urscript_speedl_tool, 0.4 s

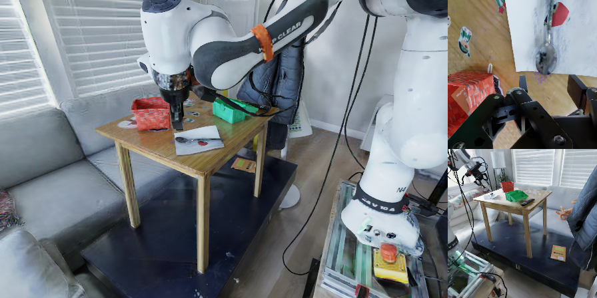R -130 278 631, -6 87 49, 12 49 -86, 49. Camera 375, 1 51 86, 100 -2 0

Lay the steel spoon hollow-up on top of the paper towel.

speedl(in_tool([0.000, -0.001, -0.001, 0.00, 0.00, 0.00]), a=5)
rq_move(110)
